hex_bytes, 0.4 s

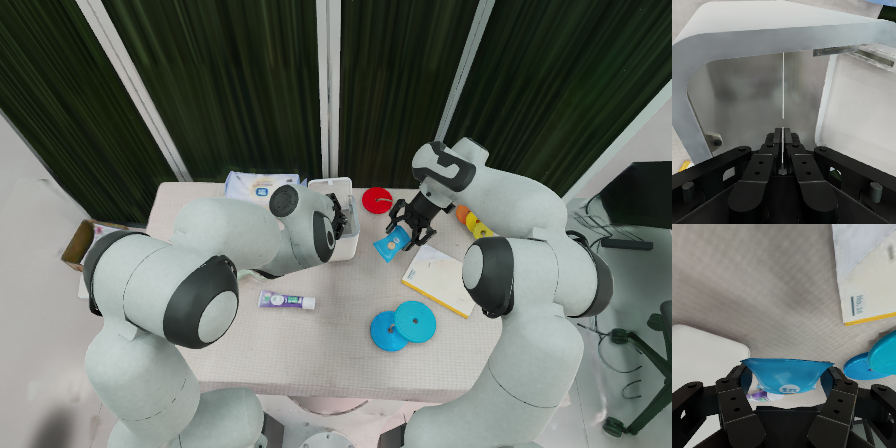R 190 1060 541, -51 77 -40, 62 0 -79, 61. L 30 1011 571, 39 85 35, -11 -33 94, 1. Camera 1163, 1 88 48, 100 -1 0

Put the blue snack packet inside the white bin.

80080080080080080048480980582B8057FA7F8D19
